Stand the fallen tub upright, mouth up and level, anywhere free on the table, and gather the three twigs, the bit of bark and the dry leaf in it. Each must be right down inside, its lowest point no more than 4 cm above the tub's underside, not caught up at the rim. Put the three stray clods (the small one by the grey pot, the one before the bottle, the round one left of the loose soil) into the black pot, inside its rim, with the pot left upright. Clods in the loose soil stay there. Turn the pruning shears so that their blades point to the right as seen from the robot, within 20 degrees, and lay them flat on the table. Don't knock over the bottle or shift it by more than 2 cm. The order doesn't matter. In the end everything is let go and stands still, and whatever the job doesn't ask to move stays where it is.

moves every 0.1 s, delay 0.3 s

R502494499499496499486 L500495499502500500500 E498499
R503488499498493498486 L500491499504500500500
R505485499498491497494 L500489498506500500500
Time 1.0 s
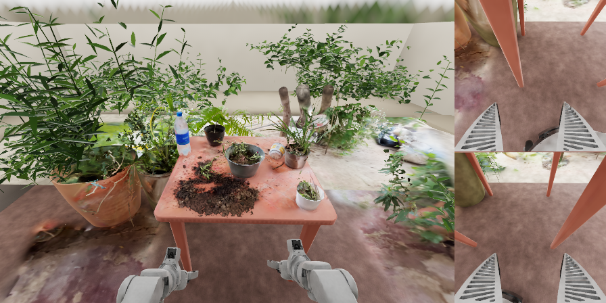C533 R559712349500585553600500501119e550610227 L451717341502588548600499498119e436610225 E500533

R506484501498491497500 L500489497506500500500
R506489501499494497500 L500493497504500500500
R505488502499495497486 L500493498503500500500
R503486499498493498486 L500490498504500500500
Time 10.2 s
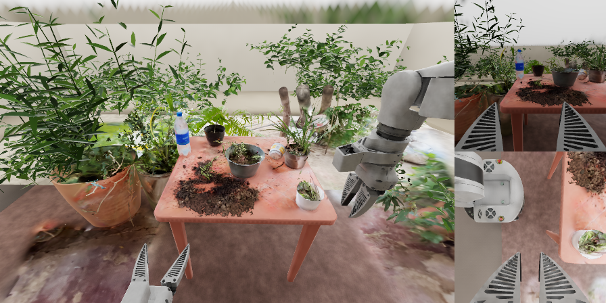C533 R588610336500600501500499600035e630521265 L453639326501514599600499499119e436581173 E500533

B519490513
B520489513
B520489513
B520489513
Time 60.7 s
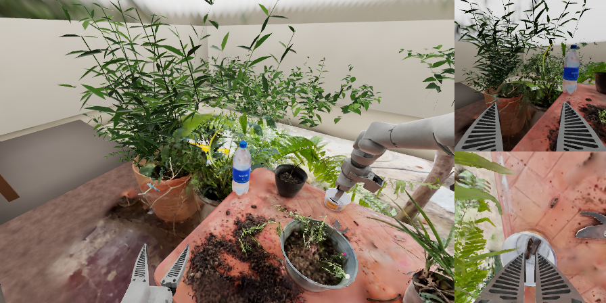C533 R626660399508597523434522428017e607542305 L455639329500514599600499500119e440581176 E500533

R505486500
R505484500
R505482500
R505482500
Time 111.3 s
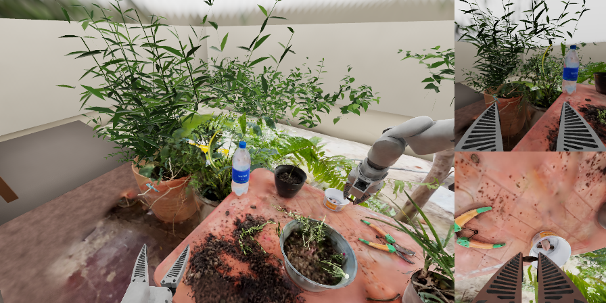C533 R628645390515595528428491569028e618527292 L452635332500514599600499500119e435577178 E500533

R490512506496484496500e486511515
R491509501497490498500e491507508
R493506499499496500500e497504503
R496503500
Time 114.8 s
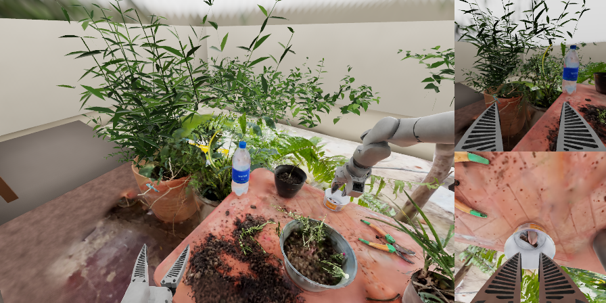C533 R623650402513593533406501534032e609533302 L452635332500514599600499500119e435577178 E500533

R501485498
R501486498
R501492497
R501498497
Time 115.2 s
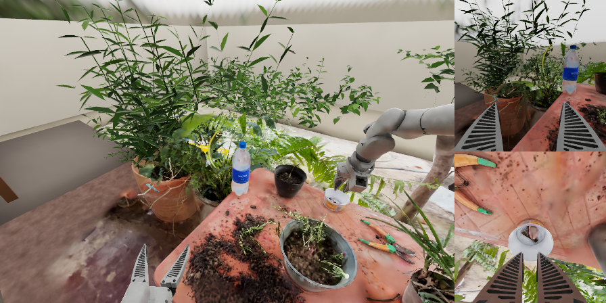C533 R624644402513594533406501534026e610530301 L452635332500514599600499500119e435577178 E500533

R501501496
R501501497
R501501497
R501501497
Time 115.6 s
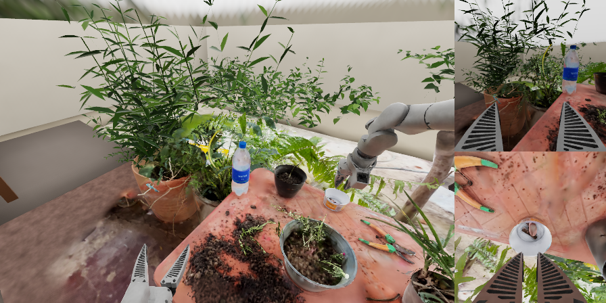C533 R624641402513594533406501534026e611528301 L452635332500514599600499500119e435577178 E500533

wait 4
R502507486498502501500e506500495
R505521450492507504500e516499483
R503534409484512507500e526499469
R489538380479514510500e531501458
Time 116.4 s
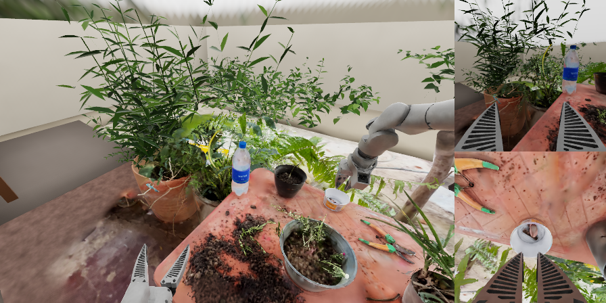C533 R624642400513594532406501535026e612528299 L452635332500514599600499500119e435577178 E500533

R470534370478512513500e530504452
R460522388481509514500e524505456
R466510428488506510500e514505470
R484503472496503504500e506502486
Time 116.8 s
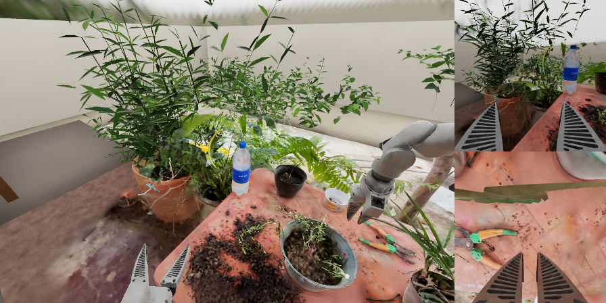C533 R621655361506600507413502549026e620528289 L452635332500514599600499500119e435577178 E500533

R496500496
R501499503
R501500502
hold
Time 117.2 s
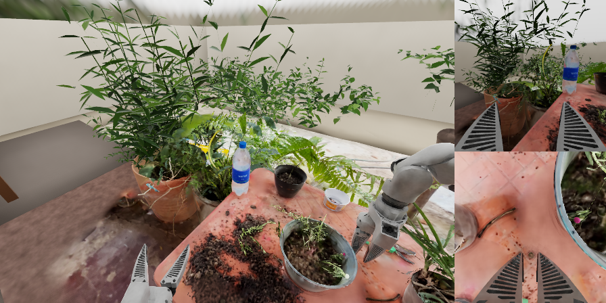C533 R611659336494599492416500554026e626529278 L452635332500514599600499500119e435577178 E500533

hold
hold
hold
hold
R500506500
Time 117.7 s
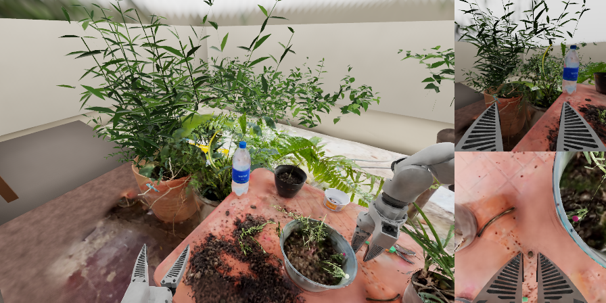C533 R611659336494600492416500555026e626529277 L452635332500514599600499500119e435577178 E500533

R500512500
R501514500
R502513500
R501512502
R501512502
R501509502
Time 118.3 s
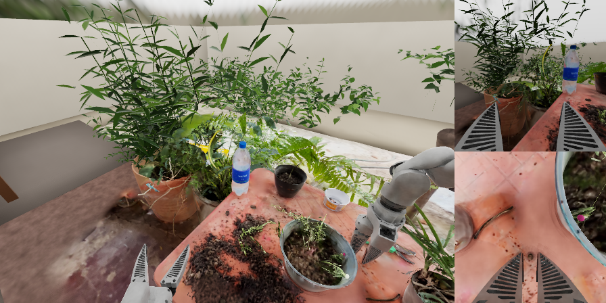C533 R611663336494599492417499556026e626530279 L452635332500514599600499500119e435577178 E500533

R501506501
R501503502
R501503503
R501502503500499500495
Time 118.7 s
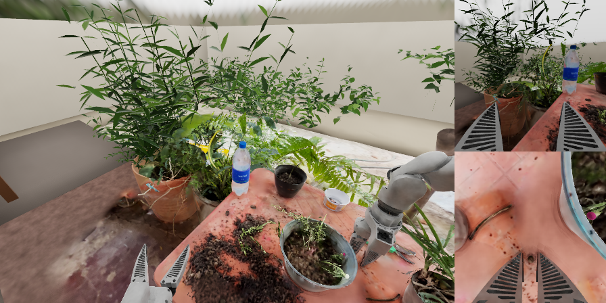C533 R611666336494599492417500556026e625532280 L452635332500514599600499500119e435577178 E500533

R501501502500499500495
R500501501500499500495
R499501501500499500495
R499501500500499500495
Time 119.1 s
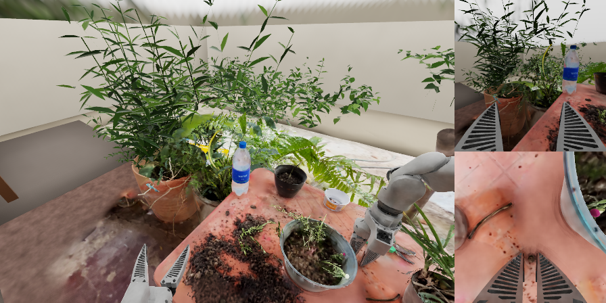C533 R611667336494600492417500556022e625532280 L452635332500514599600499500119e435577178 E500533

R500500500500499500495
R500500500500500500495
R499500501500500500495
R500500501500500500495
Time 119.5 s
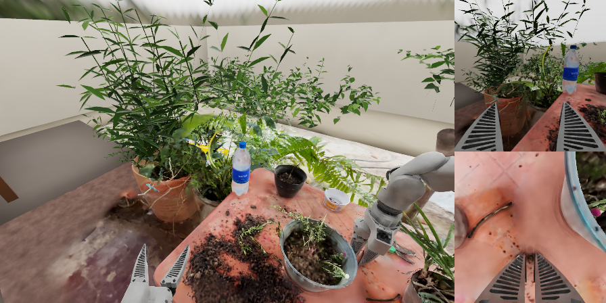C533 R611667336494600492416500555014e625532281 L452635332500514599600499500119e435577178 E500533

R500500500500500500495
R500500500500500500495
R500500500500500500509
R500494500
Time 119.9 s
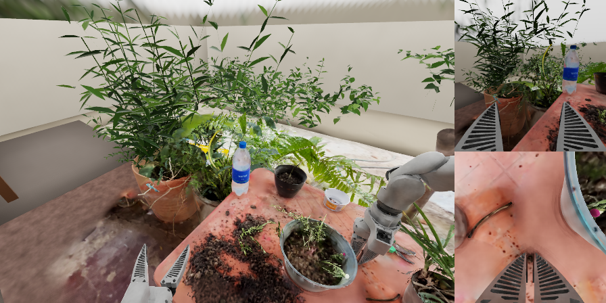C533 R611667336494600492416500555010e625532281 L452635332500514599600499500119e435577178 E500533

R500488499
R500484500
R500485499
R499485499
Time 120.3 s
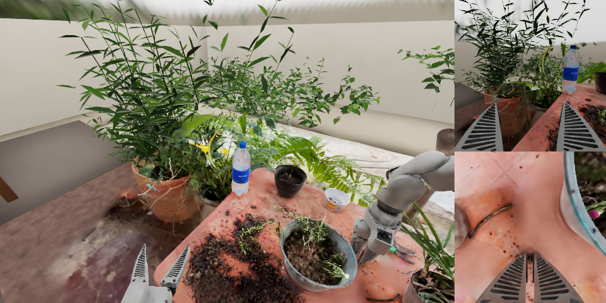C533 R611666336495600492416500554011e625532280 L452635332500514599600499500119e435577178 E500533

R499488499
R499494499
R499498498
R499500498
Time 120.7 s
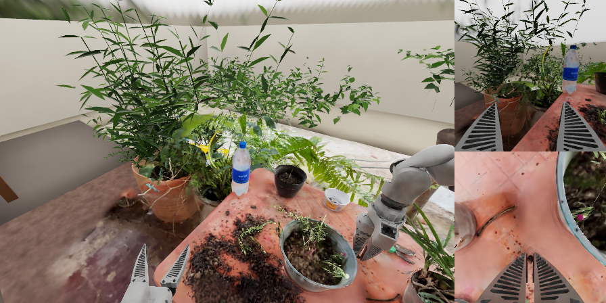C533 R611660336495600492416500554011e626530278 L452635332500514599600499500119e435577178 E500533

hold
hold
R500500498
hold
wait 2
